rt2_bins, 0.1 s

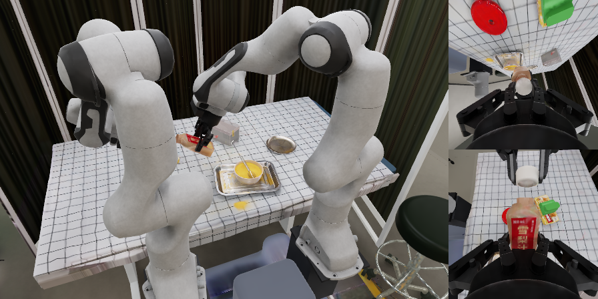R 428 67 167, 2 46 -89, 100 -4 0, 57. L 439 177 226, -2 -89 -46, 98 -10 16, 37. Camera -533 262 889, 75 -24 -61, -30 -95 0

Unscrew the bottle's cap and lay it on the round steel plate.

0 128 128 128 128 128 128 203 128 128 128 127 127 128 254
